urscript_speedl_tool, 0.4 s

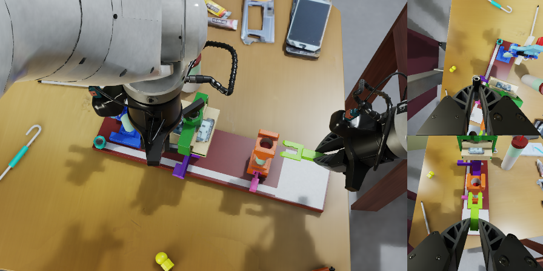R 205 693 268, -48 87 13, 28 1 96, 15. L -71 616 258, -7 99 -10, -3 10 99, 14. Camera 834, 0 91 41, 100 0 0

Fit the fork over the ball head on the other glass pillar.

speedl(in_tool([-0.002, 0.002, 0.000, 0.00, 0.00, 0.00]), a=5) # right
rq_move(255) # right
speedl(in_tool([-0.144, 0.025, -0.008, -0.06, -0.30, 0.29]), a=5) # left
rq_move(255) # left
